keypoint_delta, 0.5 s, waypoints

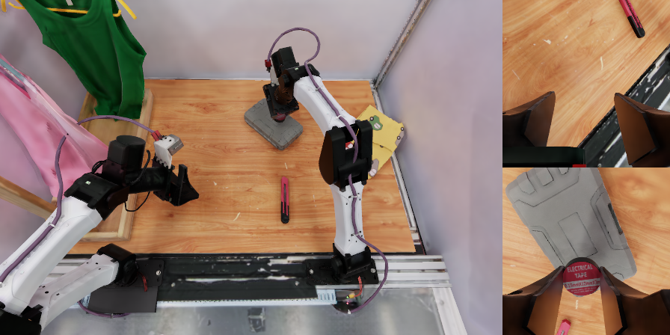R 105 737 595, -13 89 43, 95 -1 31, 41. L -161 682 296, 67 63 40, 71 -39 -58, 70. Camera 844, 1 88 47, 100 -2 0

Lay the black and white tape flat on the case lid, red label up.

R502523502509501499489502492 L500500500497502503504499498
